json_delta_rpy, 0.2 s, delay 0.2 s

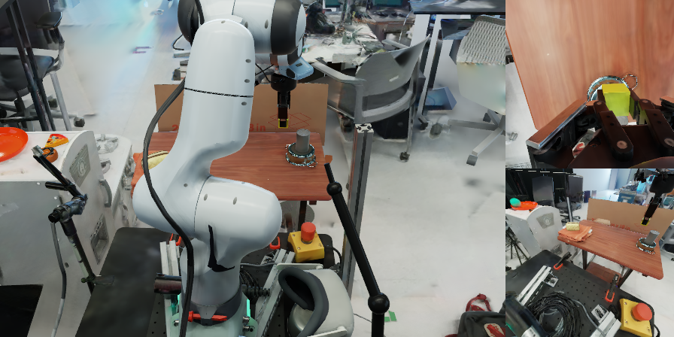R 631 -127 142, -1 -2 -100, 100 -1 -1, 29. Camera -554 -116 845, 80 6 -60, 7 -100 0

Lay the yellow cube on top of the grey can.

{"arm": {"position": {"x": 2.3, "y": -18.9, "z": 0.5}, "grip": 0.00}}
